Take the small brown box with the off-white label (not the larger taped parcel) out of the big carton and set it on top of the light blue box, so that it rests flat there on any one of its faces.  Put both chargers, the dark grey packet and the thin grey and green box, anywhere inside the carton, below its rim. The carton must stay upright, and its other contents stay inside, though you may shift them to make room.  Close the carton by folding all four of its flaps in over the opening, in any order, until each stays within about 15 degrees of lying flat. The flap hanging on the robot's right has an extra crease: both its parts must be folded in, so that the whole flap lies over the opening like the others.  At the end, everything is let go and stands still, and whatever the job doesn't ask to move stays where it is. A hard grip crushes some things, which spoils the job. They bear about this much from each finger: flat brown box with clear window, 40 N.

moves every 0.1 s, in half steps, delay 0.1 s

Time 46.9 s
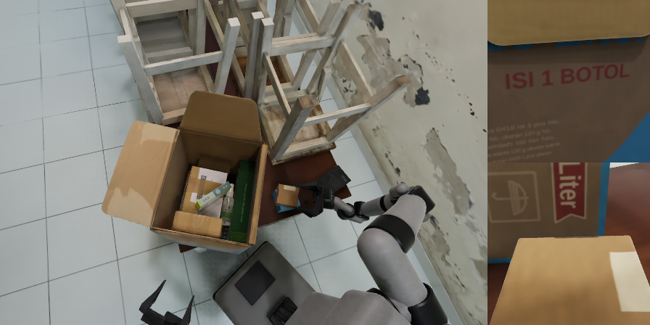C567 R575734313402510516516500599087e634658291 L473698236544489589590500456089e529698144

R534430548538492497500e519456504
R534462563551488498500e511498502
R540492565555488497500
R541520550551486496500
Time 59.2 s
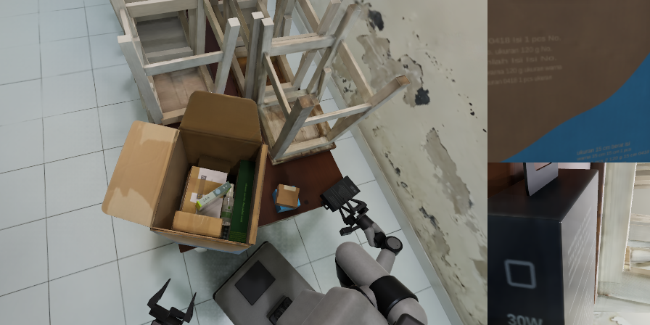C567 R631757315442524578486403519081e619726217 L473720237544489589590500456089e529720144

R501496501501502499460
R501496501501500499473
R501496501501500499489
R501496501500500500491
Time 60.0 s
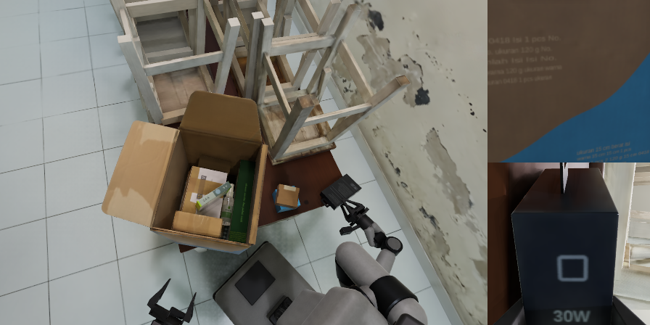C567 R632756316443523579486403519036e618726217 L473720237544489589590500456089e529719144

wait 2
R500488500e500488500 L500488500e499488499
R500472500e500474500 L500474500e499472499
R500462500e500462500 L500462500e499462501
R500458500e500458500 L500456500e499458501
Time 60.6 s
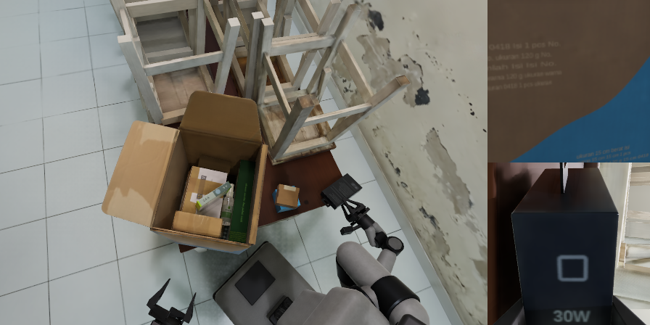C567 R632754316443523579486403519036e618724217 L473718237544489589590500456089e529717144

R500456500e500456500 L500456500e499456501
R500456500e500456500 L500456500e497456500
R500456500e500456500 L500456500e497456500
R500456500e500458500 L500456500e499458501
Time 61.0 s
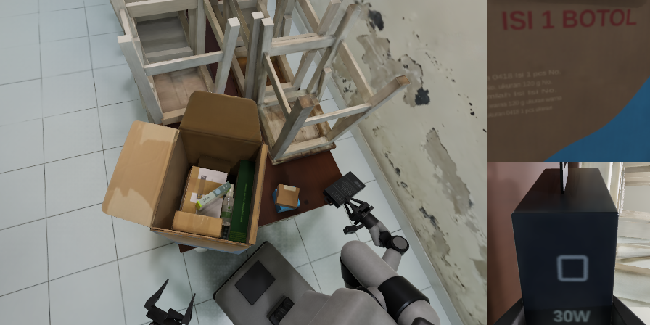C567 R632747316443523579486403519036e618717217 L473711237544489589590500456089e529710144

R500456500e500458500 L500456500e499458501
R501456501e500458500 L500456500e499456501
R501456501e500456500 L500456500e497456500
R501458501e500456500 L500456500e499456501
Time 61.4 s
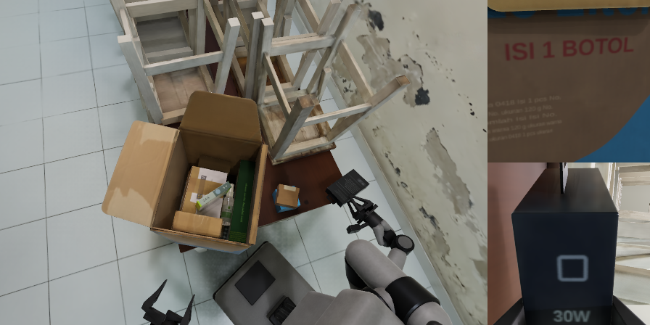C567 R632740316443523579486403519036e618711217 L473704237544489589590500456089e529703144

R500460500e497458500 L499458499e499458501
R500472500e497474500 L500472500e499472501
R501486501e499486499 L500486500e497486500
R501494501e499496499 L500494500e499496501
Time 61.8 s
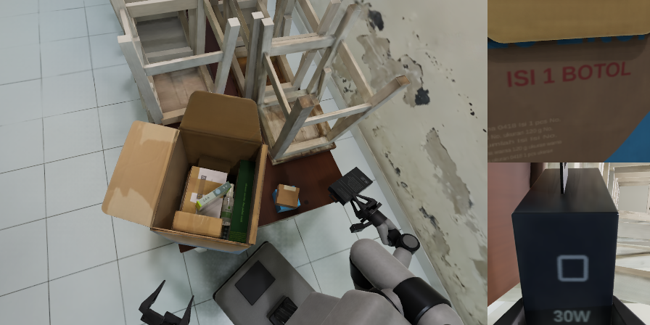C567 R632734316443524579486403519036e618705217 L473698236544489589590500456089e529698144

Re499498499 Le499498501
Re499500499 Le497500500
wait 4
R477472498505490510490
R456444494510478518490
R433420492516466526490
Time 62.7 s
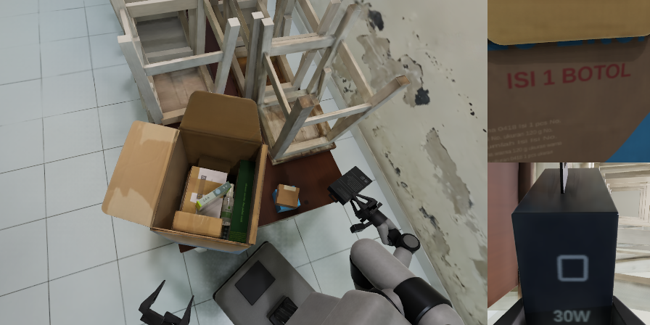C567 R629730315438518577490402515036e619704218 L473698236544489589590500456089e529697144

R423406491519460529490
R413400490521456530490e536492514
R413398490522454532490e537492519
R416400484521454530490
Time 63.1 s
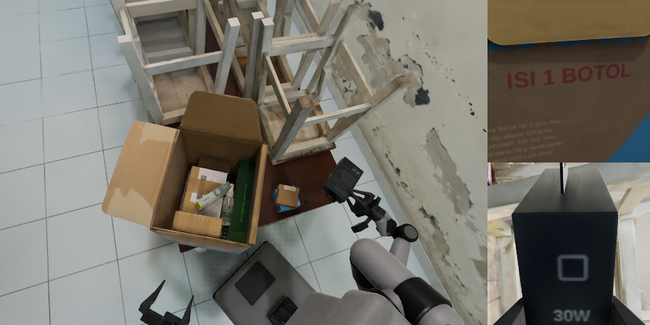C567 R613711314419491558511401500036e623704221 L473698236544489589590500456089e529697144

R420402483521456530490
R415400483521456528490
R415398483522458526490
R410396484522462523490e504502548
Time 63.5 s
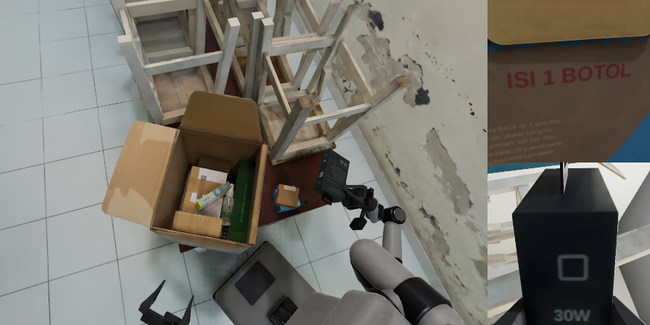C567 R596691311410466528533406493036e629703227 L473698236544489589590500456089e529697144

R409398486522464521490e497504552
R405408487520468514490
R406406489520472511490
R403410486519476506490
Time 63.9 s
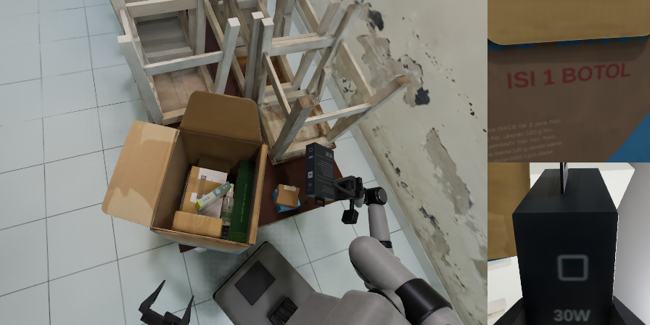C567 R578671307413451499549413490036e630704237 L473698236544489589590500456089e529697144

R401412486520478502490
R398414486518480498490
R398414486518482495490
R395418483518486490490
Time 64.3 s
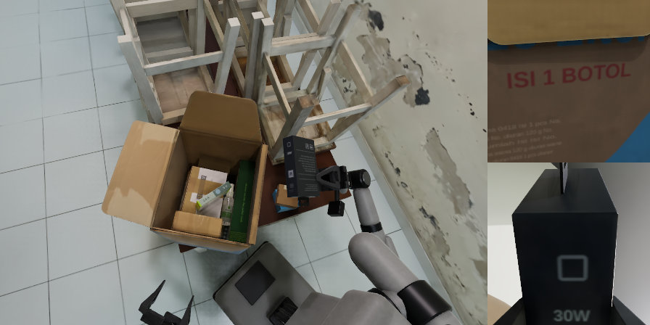C567 R558654305415451480552416487036e629702251 L473698236544489589590500456089e529697144

R393422485519490488490
R392424484518492484490
R391424485518496481490
R389428487515498473490
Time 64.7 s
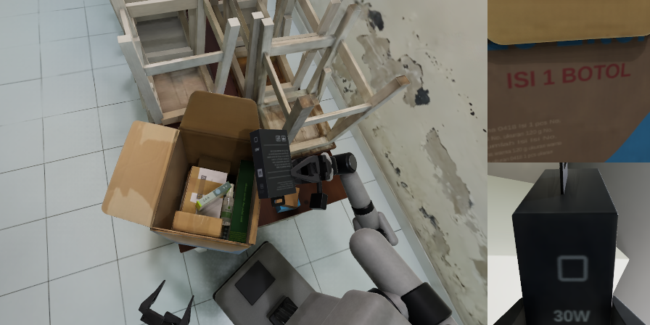C567 R536639303413461469546413481036e626696269 L473698236544489589590500456089e529697144

R389430487512502467490
R392438489504508457490e485416592
R395444492498514449490e480406586
R414460496493518446490
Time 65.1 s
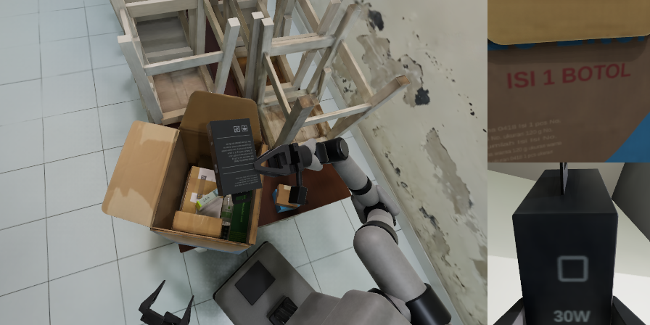C567 R513627302405486472520405477036e623681288 L473698236544489589590500456089e529697144

R431470498491522448490
R446486499488524448490
R456492500487524449490
R465496503486524451490
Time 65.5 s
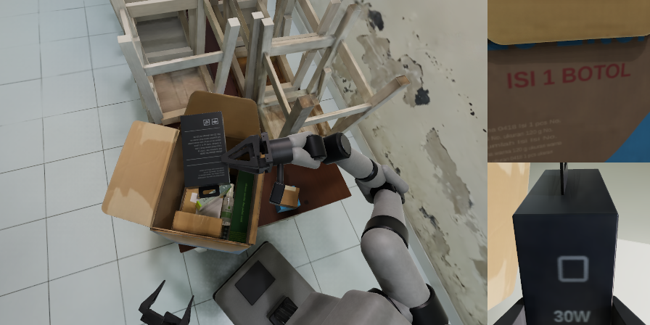C567 R499623303403521488481403487036e620663300 L473698236544489589590500456089e529697144

R470500502486526451490
R478500506484528452490
R482498508484528452490
R483500512483530454490e452398510
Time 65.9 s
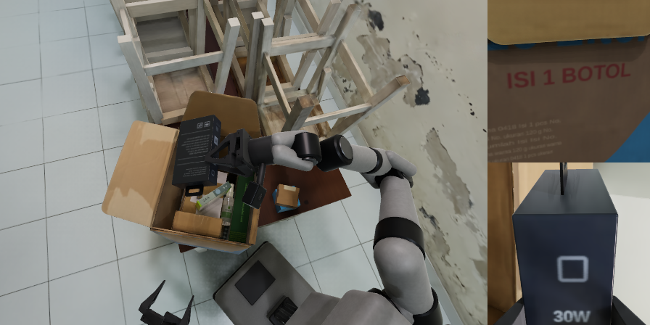C567 R493625303416553501447416505036e613645306 L473698236544489589590500456089e529697144

R480496506484530455490e443398502
R482492508484530455490
R480490503484528455490
R479496499483528457490
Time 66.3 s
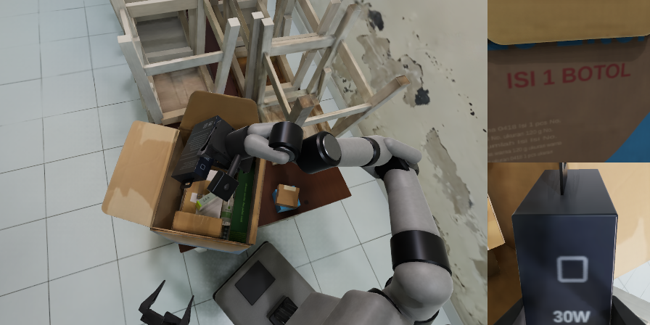C567 R490628307440579509426441531036e601626306 L473698236544489589590500456089e529697144

R477502498482528455490e424402464
R477520498482528455490e424410456
R481532496483528454490
R484572491486520465490
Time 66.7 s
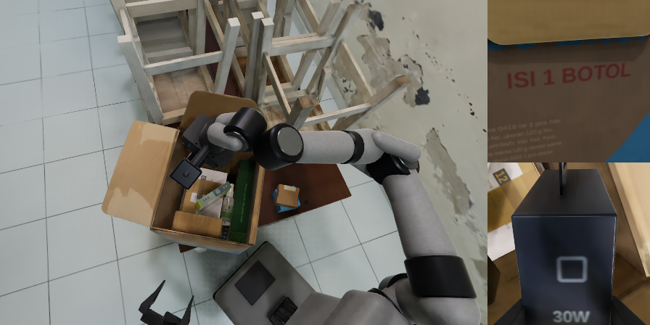C567 R487633309471595507421472554036e587612300 L473698236544489589590500456089e529697144

R486608489489512476490
R494630492491506486490e483522501
R499632499494502495490e497524506
R503596500
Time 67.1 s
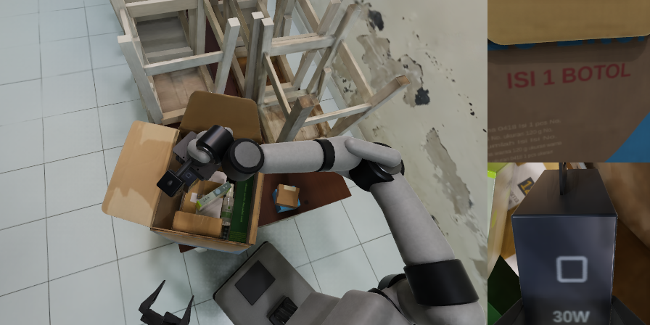C567 R484654307486599502422487561036e579612297 L473698236544489589590500456089e529697144

R500562506
R500534497
R501514496e499496499
R503504497e498492496
